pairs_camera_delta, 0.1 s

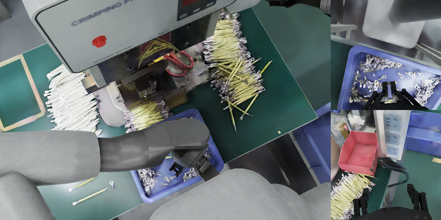R 275 -306 1009, -62 -41 67, 66 -73 17, 72. L 52 130 1006, 7 28 96, -68 71 -16, 6. Camera 1061, 0 -22 -98

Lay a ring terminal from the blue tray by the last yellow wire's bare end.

R: grip=+1 | L: position x=-11 y=+0 z=+0 rotation rx=-0.2 ry=-0.9 rz=-2.1 grip=-6
